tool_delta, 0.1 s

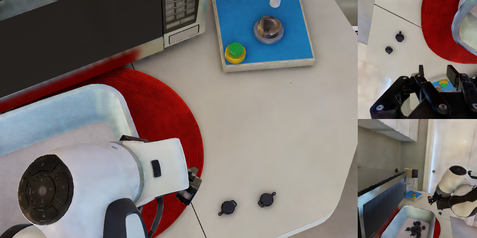R 0 831 361, 39 81 43, -77 4 64, 46. Camera 954, 0 88 47, 100 0 0

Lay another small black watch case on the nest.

R493467517500499505499
